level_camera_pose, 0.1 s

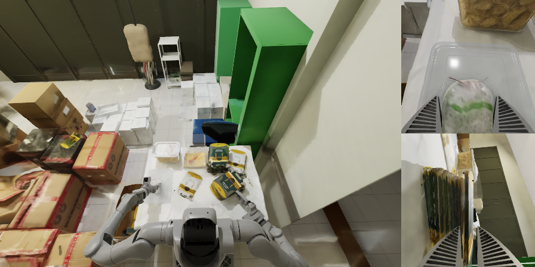R 256 1302 442, -56 4 82, 4 -100 8, 24. L -410 1350 539, 4 83 56, 100 -7 2, 92. Camera 1388, -2 78 63, 100 2 0
R564825361444504582504400508024 L397837385504583556600493502092

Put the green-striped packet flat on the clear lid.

R564825361444504583504400508023 L397837385504583556600493502094
